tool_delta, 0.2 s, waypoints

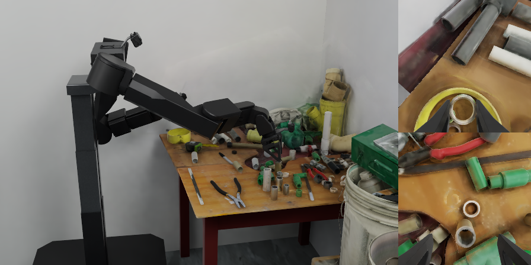R 314 713 1697, 43 89 -11, -23 0 -97, 65. L -75 718 2110, 49 70 52, 73 -1 -68, 26. Camera 797, 0 34 94, 100 0 0

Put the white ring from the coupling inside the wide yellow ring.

R499500515500500500501 L491500510500494500498
